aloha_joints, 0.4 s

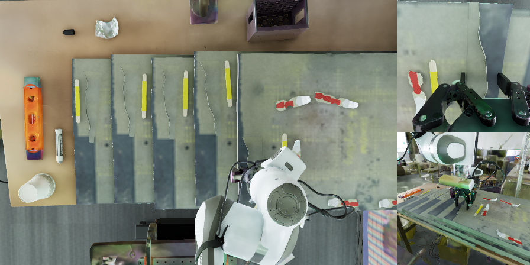R joints -14 4 -4 -141 1 145 -21, 458 -149 117, 0 0 -100, -3 100 0, 60. Camera 614 9 1046, -6 -1 -100, 2 -100 1
[-0.243, 0.064, -0.070, -2.460, 0.015, 2.537, -0.362, 0.69]

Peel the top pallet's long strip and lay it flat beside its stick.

[-0.238, 0.073, -0.081, -2.450, 0.014, 2.532, -0.364, 0.69]
